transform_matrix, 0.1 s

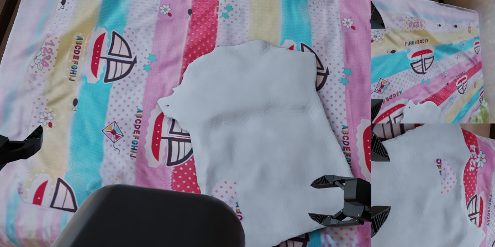R 308 -322 96, 13 64 -76, 99 -9 10, 65. L 376 338 291, 80 -21 -56, -27 -96 -2, 94. Camera 48 -34 1083, 40 4 -91, 9 -100 0
right matrix: 0.001 0.991 0.132 0.308 0.764 -0.086 0.640 -0.322 0.645 0.101 -0.757 0.096; gripper: 0.065
left matrix: 0.540 -0.269 0.797 0.376 -0.165 -0.963 -0.214 0.338 0.825 -0.016 -0.564 0.291; gripper: 0.094

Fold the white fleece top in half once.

right matrix: -0.101 0.993 0.062 0.290 0.818 0.047 0.573 -0.319 0.566 0.109 -0.817 0.088; gripper: 0.060
